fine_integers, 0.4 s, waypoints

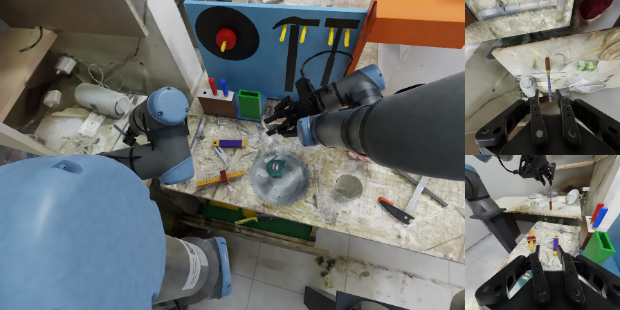R 488 65 584, -34 82 -45, 94 35 -8, 40. L 372 447 675, 12 70 -70, -98 17 1, 38. Camera 97 -13 1296, 35 22 -91, 23 -96 -14
48811,6461,58392,-12478,-17010,-6697,4006,37246,44691,67490,-15777,18879,6666,3840

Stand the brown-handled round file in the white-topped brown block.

48810,6460,58391,-12474,-17016,-6694,3942,36398,45551,67331,-16092,18517,6797,3842
